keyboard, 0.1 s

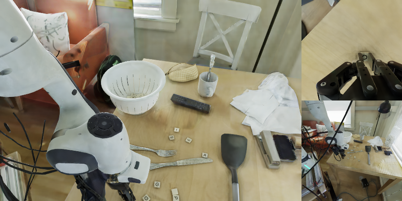R -104 667 269, 0 100 -1, -56 1 83, 17. Camera 680, -2 69 72, 100 3 0

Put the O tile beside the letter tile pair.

> r1 x17
